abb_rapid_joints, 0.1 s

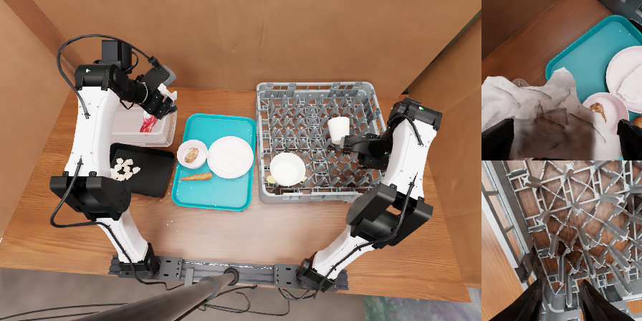R joints -26 116 113 -90 -3 -103, 344 -407 190, -1 3 -100, 98 -20 -1, 28. L joints 4 117 128 -74 21 39, 478 222 281, 44 -33 -84, -65 -76 -4, 80. Camera 35 -36 872, 40 2 -92, 6 -100 1
T_ROB_R: MoveAbsJ [-25.8,115.9,113.3,-90.0,-2.5,-103.3], vmax, fine, tool0;
T_ROB_R: g_MoveTo 27.8;
T_ROB_L: MoveAbsJ [3.7,116.6,127.6,-74.1,20.9,38.7], vmax, fine, tool0;
T_ROB_L: g_MoveTo 80.2;

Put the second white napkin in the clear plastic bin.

T_ROB_R: g_MoveTo 27.2;
T_ROB_L: MoveAbsJ [7.0,120.8,132.9,-75.6,17.7,35.2], vmax, fine, tool0;
T_ROB_L: g_MoveTo 39.8;
